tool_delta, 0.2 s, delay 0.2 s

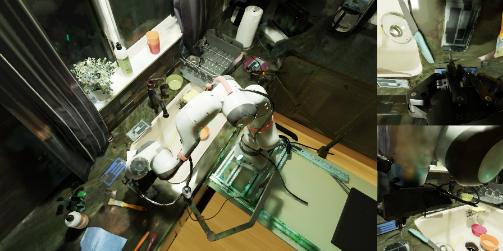R -296 1085 368, -32 92 23, -57 0 -82, 19. Camera 1182, 0 85 52, 100 0 0

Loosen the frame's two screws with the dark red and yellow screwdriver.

R499504504499500500481
